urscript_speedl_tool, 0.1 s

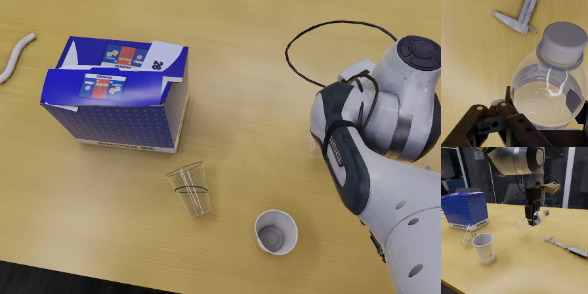R 284 883 328, 0 100 -3, -21 -3 -98, 63. Camera 989, 0 94 34, 100 0 0

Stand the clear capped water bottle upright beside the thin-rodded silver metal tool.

speedl(in_tool([0.003, -0.002, -0.040, 0.02, 0.71, 0.00]), a=5)
rq_move(192)
